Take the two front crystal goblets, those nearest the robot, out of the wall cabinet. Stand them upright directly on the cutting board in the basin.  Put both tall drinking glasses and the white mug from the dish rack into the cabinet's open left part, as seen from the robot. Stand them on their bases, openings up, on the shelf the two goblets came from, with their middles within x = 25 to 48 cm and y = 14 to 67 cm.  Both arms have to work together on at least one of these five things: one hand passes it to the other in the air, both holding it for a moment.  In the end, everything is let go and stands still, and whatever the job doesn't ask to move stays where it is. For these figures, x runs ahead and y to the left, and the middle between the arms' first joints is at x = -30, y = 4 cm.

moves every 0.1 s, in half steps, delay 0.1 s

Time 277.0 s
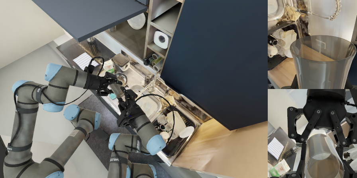C562 R482647328447512584542418538056 L483650335581558511549424542062

L502498501500500500460
hold
hold
hold
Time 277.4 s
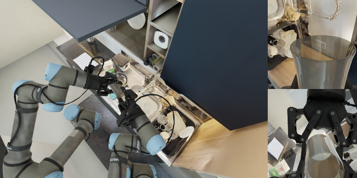C562 R482646328447512584542418538056 L483650335580558511550424542062

hold
hold
R500502500500498500532
R500500500500498500532
R500502500500498500532
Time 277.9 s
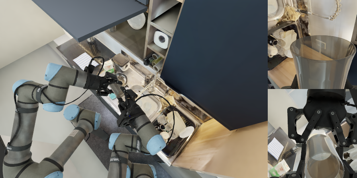C562 R482646328446512584542418538060 L483650335580558511549424542062

R500500500500500500525
R500502500500500500513
hold
hold
